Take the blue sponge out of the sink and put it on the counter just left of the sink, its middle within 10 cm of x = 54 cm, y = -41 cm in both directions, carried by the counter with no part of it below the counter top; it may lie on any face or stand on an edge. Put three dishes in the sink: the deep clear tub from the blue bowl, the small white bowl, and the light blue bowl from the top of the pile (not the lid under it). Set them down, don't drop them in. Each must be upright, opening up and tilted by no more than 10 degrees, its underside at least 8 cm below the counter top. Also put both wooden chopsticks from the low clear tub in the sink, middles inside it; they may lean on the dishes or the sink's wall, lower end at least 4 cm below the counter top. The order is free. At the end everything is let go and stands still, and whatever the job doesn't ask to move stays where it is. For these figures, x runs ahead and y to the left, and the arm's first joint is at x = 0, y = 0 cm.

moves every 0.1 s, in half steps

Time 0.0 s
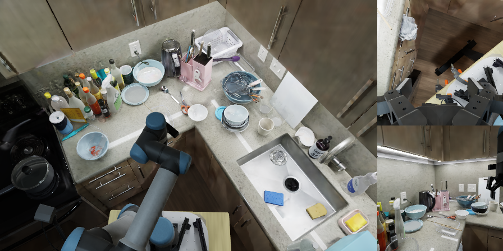C559 R467786379498600499573501432085

R516496498500508500500
R532492496500518500500
R567496489500528500500
R589504485500532500500
R618530481500526500500
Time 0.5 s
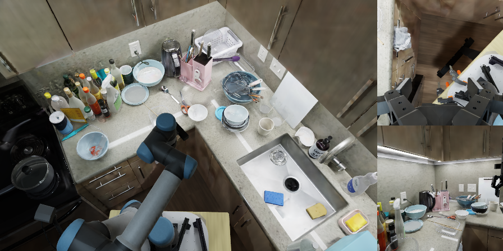C559 R480785377498600499561501421085

R628550481500516500500
R636570478500506500500
R634572479
R634576479
R633576480
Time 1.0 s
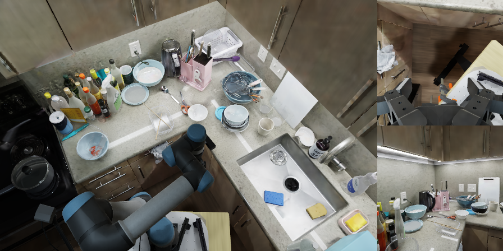C559 R510799373498600500557501418085

R632578478498502501500
R632578478
R633578477
R633578477498502501500
R632578478
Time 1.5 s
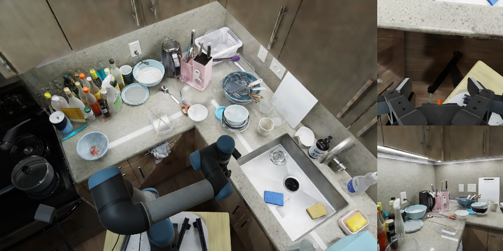C559 R540816369498600500556501417085

R632578478
R632576478
R633576477500502500500
R633576477
R634576479
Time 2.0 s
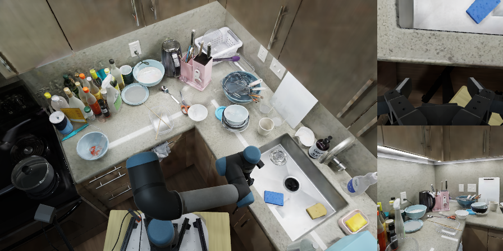C559 R570832365499600500555501417085

R633576480498504501500
R632576478
R629582478498514501500
R627586479500518500500
R621596481500532500500
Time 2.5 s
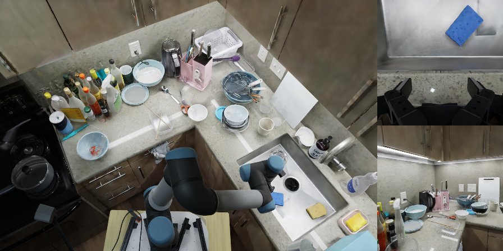C559 R600850361499600500547500412085

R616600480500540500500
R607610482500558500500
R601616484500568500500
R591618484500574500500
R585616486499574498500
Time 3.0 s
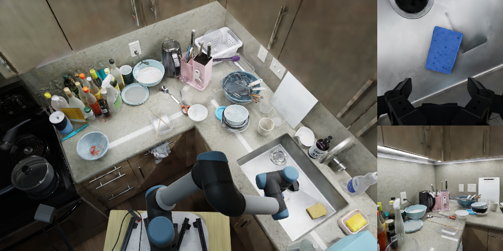C559 R623873357500600500502500400085

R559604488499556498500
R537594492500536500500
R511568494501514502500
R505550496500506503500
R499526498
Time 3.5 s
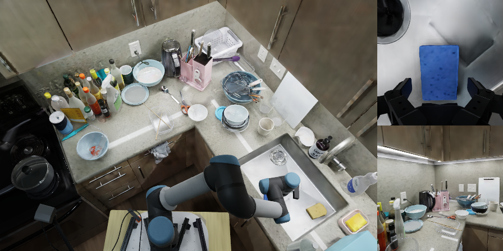C559 R630889356500600500481500402085

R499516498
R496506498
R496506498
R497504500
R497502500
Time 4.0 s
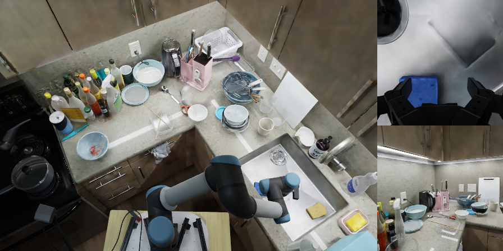C559 R630890356500600500481500402085

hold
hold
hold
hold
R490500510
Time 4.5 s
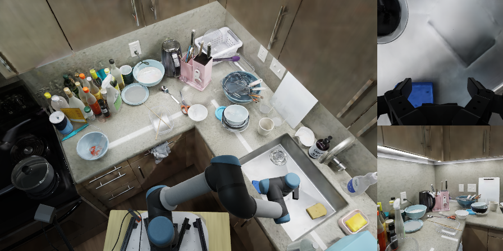C559 R630891356499600500481499402085

R483500520
R467498543
R461496557
R455494564500498497500
R459494559
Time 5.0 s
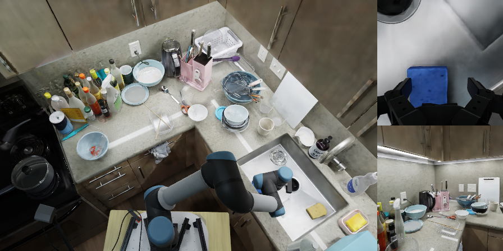C559 R622892366499600499481499402085

R470492543
R481492532
R494492515
R499492508
R502492503
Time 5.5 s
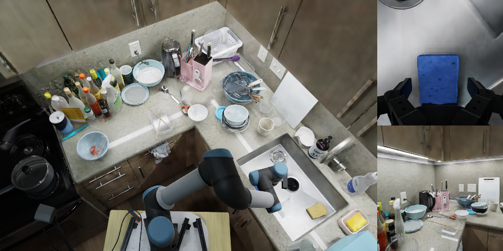C559 R618892371499600499481499402085

R504492502
R504492502
R501494502
R501496502
hold
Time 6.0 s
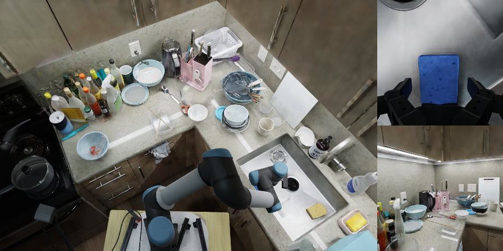C559 R618891371500600500482500402085

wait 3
R500514500
R503530500
R503544500
R500546500
R497542500
R497538500
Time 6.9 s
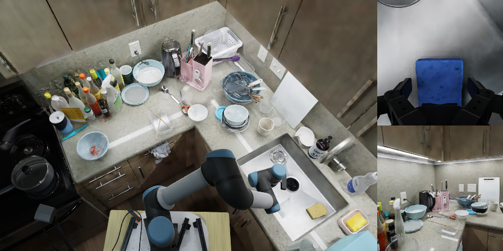C559 R619898371501600500482500402085

R497526500
R499514498
R499504498501498502467
R499502498501498502467
R500502500500500500468
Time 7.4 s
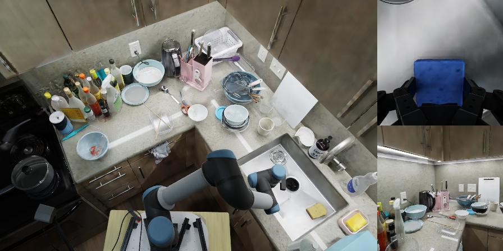C559 R619899372500600500482500402065

R499502498498500501483
R499492498498500501460
R499480498501500502460
R500460500500500500460
R500450500
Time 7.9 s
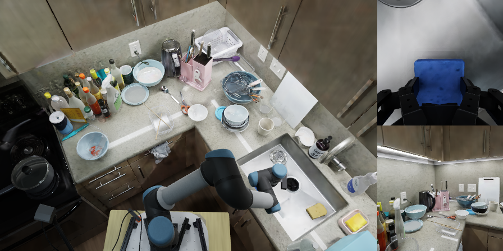C559 R619895372500600500482500402060

R499452498
R499460498
R499478498
R499492498
hold
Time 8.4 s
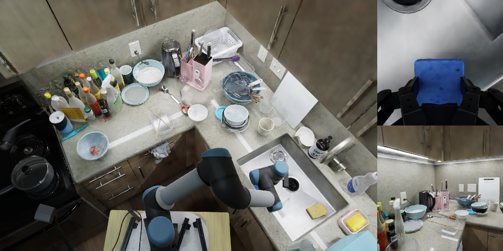C559 R619888372500600499482500402060

hold
R498486501501502502490
R498470504501504502490
R490442527500518500490
R485426549499530498490
R469404576500542497490
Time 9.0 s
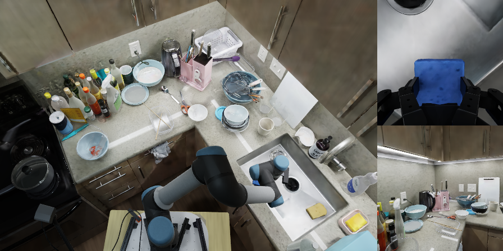C559 R617878377500600499470499405060

R460392583500546497490
R439386581500540497490
R425388574499532498490
R406402568499520498490
R395416570499516498490
